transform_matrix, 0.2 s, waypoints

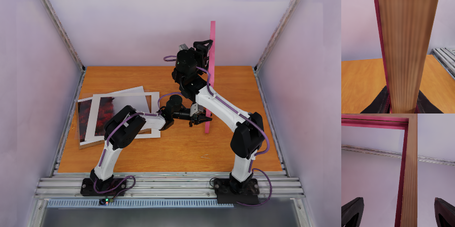R 448 -153 423, 74 -68 1, 9 12 99, 73. L 286 -182 169, -11 -99 -7, -99 11 -2, 20. Camera -163 4 967, 51 -1 -86, 0 -100 1
right matrix: 0.671 0.089 0.736 0.448 0.727 0.116 -0.677 -0.153 -0.145 0.989 0.013 0.423; gripper: 0.073
left matrix: -0.026 -0.994 -0.105 0.286 -0.068 0.107 -0.992 -0.182 0.997 -0.019 -0.070 0.169; gripper: 0.020

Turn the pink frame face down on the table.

right matrix: 0.672 -0.008 0.740 0.444 0.740 0.031 -0.672 -0.156 -0.018 0.999 0.027 0.430; gripper: 0.072
left matrix: -0.019 -0.994 -0.105 0.286 -0.076 0.106 -0.991 -0.182 0.997 -0.011 -0.078 0.167; gripper: 0.015
